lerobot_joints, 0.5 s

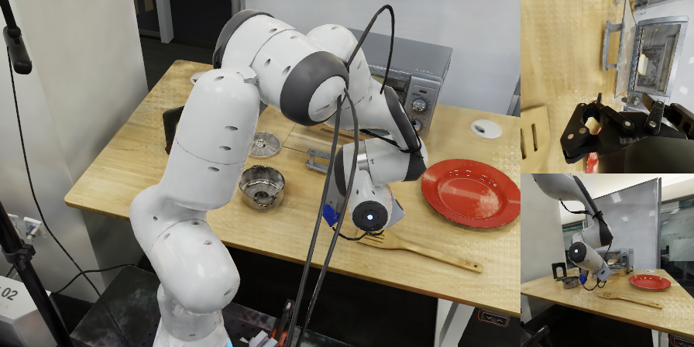R joints -34 21 6 -135 128 135 -71, 576 -192 96, 87 17 -45, 44 10 89, 87. Camera -472 -346 1034, 67 29 -68, 40 -92 0
{"j1.pos": -34.2, "j2.pos": 21.2, "j3.pos": 5.9, "j4.pos": -134.8, "j5.pos": 128.4, "j6.pos": 134.6, "j7.pos": -71.3, "grip.pos": 100}

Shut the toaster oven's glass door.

{"j1.pos": -34.7, "j2.pos": 20.6, "j3.pos": 5.9, "j4.pos": -136.4, "j5.pos": 128.7, "j6.pos": 133.5, "j7.pos": -71.8, "grip.pos": 100}
